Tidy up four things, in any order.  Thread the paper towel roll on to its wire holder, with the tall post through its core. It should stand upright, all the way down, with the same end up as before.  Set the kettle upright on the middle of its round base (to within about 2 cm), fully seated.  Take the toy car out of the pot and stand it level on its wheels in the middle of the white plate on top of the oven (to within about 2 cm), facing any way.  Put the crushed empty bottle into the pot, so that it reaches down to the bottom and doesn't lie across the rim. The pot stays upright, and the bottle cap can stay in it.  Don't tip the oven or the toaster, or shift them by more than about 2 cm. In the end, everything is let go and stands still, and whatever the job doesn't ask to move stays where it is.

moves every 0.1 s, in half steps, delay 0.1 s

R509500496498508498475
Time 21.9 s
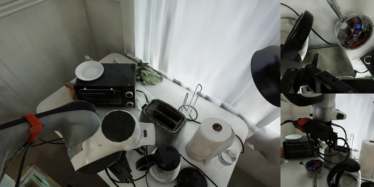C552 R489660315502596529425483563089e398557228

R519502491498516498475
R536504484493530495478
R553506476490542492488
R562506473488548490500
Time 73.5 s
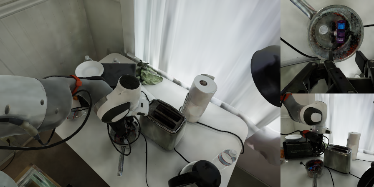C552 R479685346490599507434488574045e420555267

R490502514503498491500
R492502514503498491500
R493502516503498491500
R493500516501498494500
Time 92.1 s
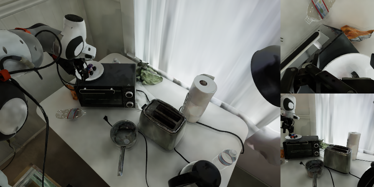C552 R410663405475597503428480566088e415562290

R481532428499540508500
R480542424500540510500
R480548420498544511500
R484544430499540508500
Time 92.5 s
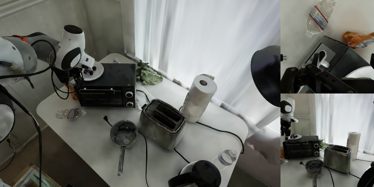C552 R406668397470595505440477577088e413559284

R483554428497540509500
R481560428495542509500
R481556436497540509500
R479566439495540507500
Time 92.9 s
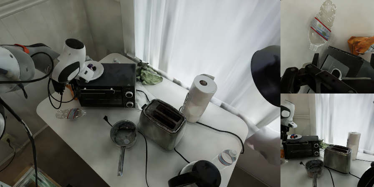C552 R403676390466594507455477586088e412558281

R477572441495540507500
R478574443495540507500
R484556454497532505500
R489552461496528503500
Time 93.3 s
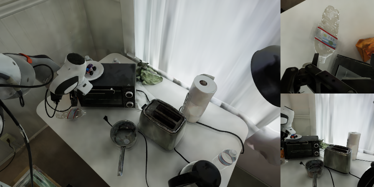C552 R400685383462592510469477592088e412557280

R491548471496524503500
R492548475496524503500
R492548477496522503500
R494542477496520501500
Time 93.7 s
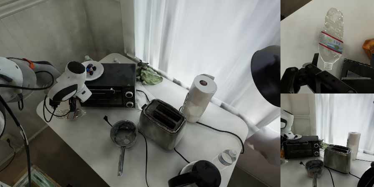C552 R398691380461591511477478595088e412558281

R496536478498518500500
R497532480498516500500
R497530480498516500500
R498530480500514498500
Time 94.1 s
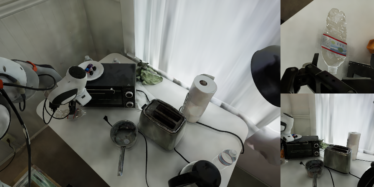C552 R397695379459591512482479596088e412559283

R499528482500514498500
R499524482500512498500
R501518484500510498500
R503514485500508498500
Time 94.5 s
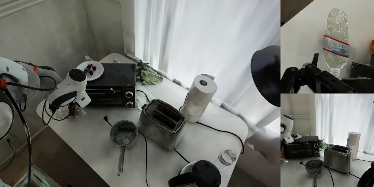C552 R396697378459590512485480597088e412559285

R503512485502508498500
R506510487502508498500
R506510487501508496500
R505508485501506496500
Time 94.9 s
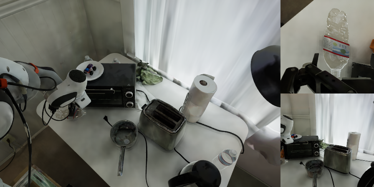C552 R396698378459590513486480597088e412559285

R504504487
R503500491
R504494497
R504492499
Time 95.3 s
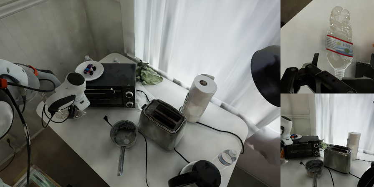C552 R396700376461591514488480597088e412559285

R502492500
R500494500
R498498498
hold
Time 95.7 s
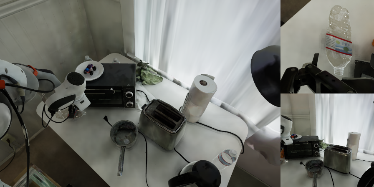C552 R397699377461591515488479597088e412559284

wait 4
R489516504498498502500
R479534510498494502500
R466560516498492502500
R459578523500488500500
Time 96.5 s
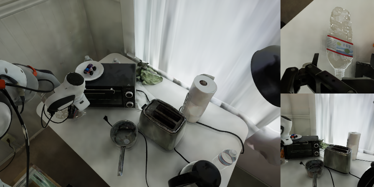C552 R395700376461591514487480597088e412559285

R465576531502490500500
R467578534502490500500
R473572533502494500500
R479564532504494499500
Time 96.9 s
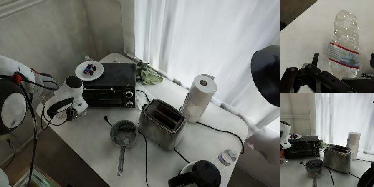C552 R390709376460591511484482597088e413563292

R485550529504496499500
R486544527504496499500
R488538524506496499500
R488536522506496499500
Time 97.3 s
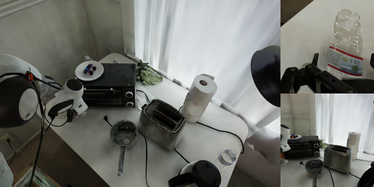C552 R388715378460591510484482597088e415567298

R489534520506496499500
R491532520
R491530520
R491532520
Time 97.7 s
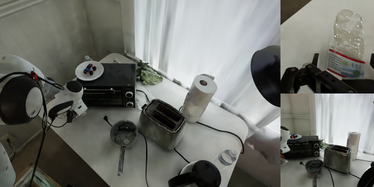C552 R386718378459591511484481597088e415569301

R493528519
R495524519
R497520519
R499516516504496499460
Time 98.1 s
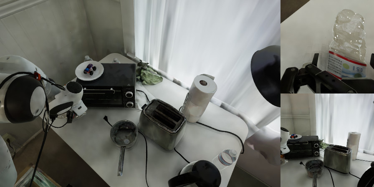C552 R385720379459591511484481597088e415570303

R499514516504496499460
R500514512502498500460
R502512510502498498460
R503508506502500498460
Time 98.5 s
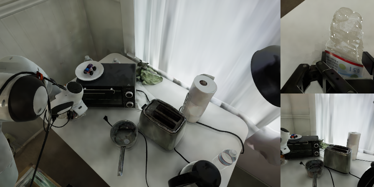C552 R385721381459591512482480596062e416571304

R504504501500500498460
R504506497500500498460
R505506495498500500460
R505506495
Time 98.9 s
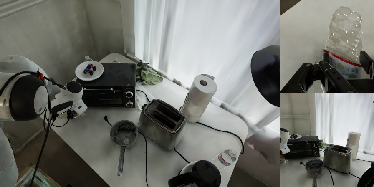C552 R385721382459591512482479596058e415571305

R505506495
R505506495
R505506495
R505506495
R505506495
R505506495
R505506495
R505506495
R505506495
R505506495
R505506495
R512482490497502492490
R520458486493506485490
R536418475489512472490
R548380463485516460490
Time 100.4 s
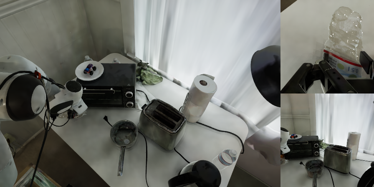C552 R387720382463592512483481597058e413570303

R562358448486520454490
R572350435486524454490
R558388435488520468490
R565414432491520471490
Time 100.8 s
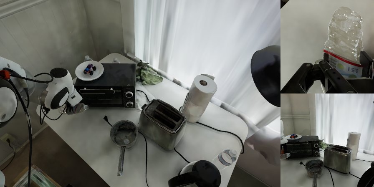C552 R395705381485598509486489598058e407562291

R572436435491518471490
R582444435490518467490
R586444436490518467490
R588440438492520465490
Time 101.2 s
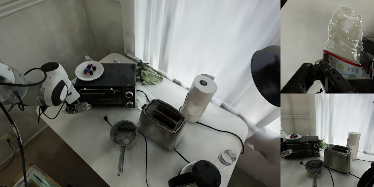C552 R405697376499600506491494599058e408557281

R591438439492520465490
R568450449495516472490
R574454448495516474490
R582456447495516472490
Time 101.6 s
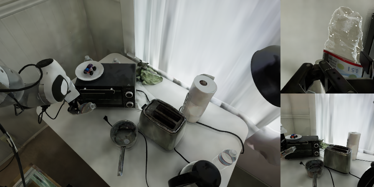C552 R415691371513599503497498600058e409555274

R597454442494516468490
R580458449497514474490
R584460447497514474490
R588462444497514474490
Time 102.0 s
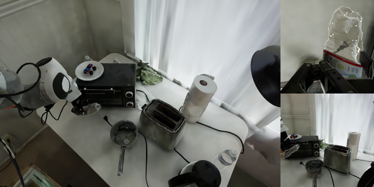C552 R426687367524597500502500600058e410554270

R599462440497514472490
R582466447498512476490
R586470446500512478490
R590472444500510478490
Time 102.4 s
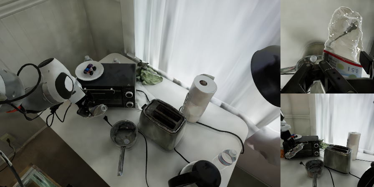C552 R437684363532595497506501600058e410554267

R599472440500510476490
R582474447500510480490
R582476445500510480490
R586476444500510480490
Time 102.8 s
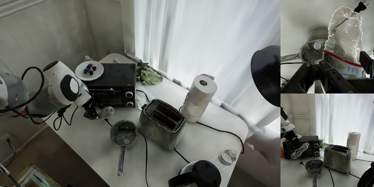C552 R448683358539592496509501600058e411554265

R597478440500510478490
R580480447500508480490
R582480447502508479490
R582480449503508481490
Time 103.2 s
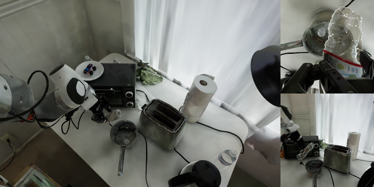C552 R460682353545589493511501599058e412553263

R584478449503508481490
R575480454503508483490
R564484460505506485490
R553490464505506485490
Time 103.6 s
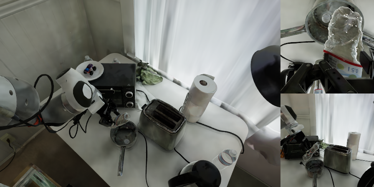C552 R471681349551586491514502599058e413553263

R543494468506504487490
R538496471504504489490
R532496476505504491490
R529496479505504491490
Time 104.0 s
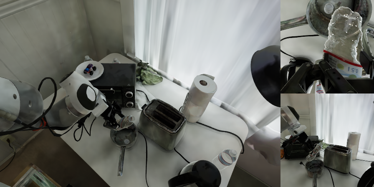C552 R477682346554584491516501599058e414553262

R527498481505504491490
R527498481505502491490
R527500481505502491490
R524498484505502493490
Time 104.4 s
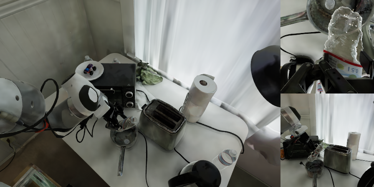C552 R479682344555583491516501599058e414553263

R518498485505502493490
R512496488505502493490
R510496488505502493490
R508494488503502495490
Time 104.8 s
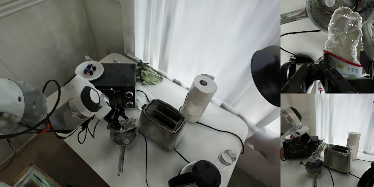C552 R481682344556582491516500599058e414554263

R508494490503502495490
R506494491
R503494493
R499494494
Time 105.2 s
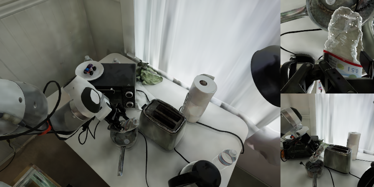C552 R482682343557582491517499599058e414554263

R497492496
R496492499
R498494500
hold
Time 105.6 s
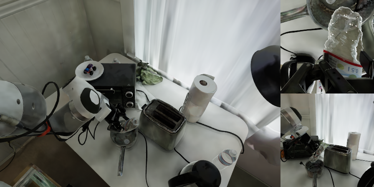C552 R482682342557581492517498598058e414553262

hold
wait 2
R498518500
R494536503
R491564506
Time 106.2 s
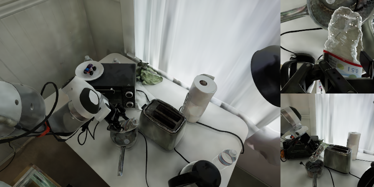C552 R482682342558581492517498599058e414553262

R490590510
R494578511
R500580510
R508572511
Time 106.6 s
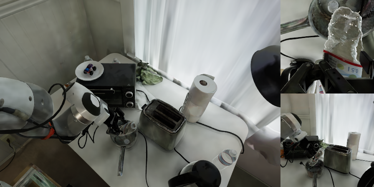C552 R480691341558581491517498599058e416555268

R513566514
R515560516
R513554516
R513548516
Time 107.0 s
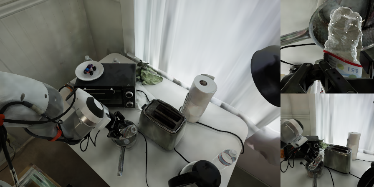C552 R480699341558581491517499599058e419556274

R513540516
R513532516
R513528514
R513528514
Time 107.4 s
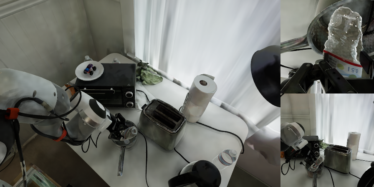C552 R480703341558581491517499599058e421558279

R510528512
R510530512
R510526512
R510520512
